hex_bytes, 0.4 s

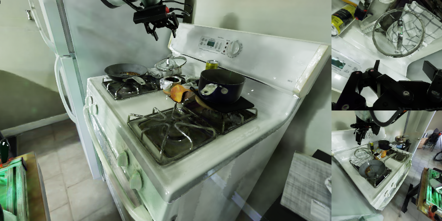R 8 118 835, 37 84 40, -91 24 34, 88. Camera 344, 3 53 85, 100 -5 0

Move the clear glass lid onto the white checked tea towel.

7FD8067FE800800800000
